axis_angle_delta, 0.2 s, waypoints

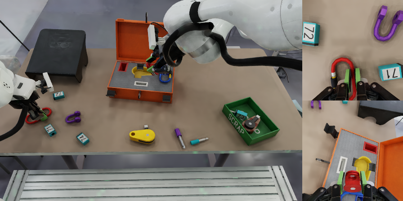R 535 -10 156, 23 62 -75, 93 7 35, 30. L 406 400 15, 15 -21 -97, -82 -57 0, 7. Camera -135 12 713, 66 -3 -75, -2 -100 2

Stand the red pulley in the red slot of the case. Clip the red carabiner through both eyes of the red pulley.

right position: 1.6 2.3 0.6; rotation: 0.89 0.40 -0.22 7.2; gripper: 0.0
left position: 0.0 0.0 0.0; rotation: 0.33 0.88 -0.33 0.1; gripper: 0.0
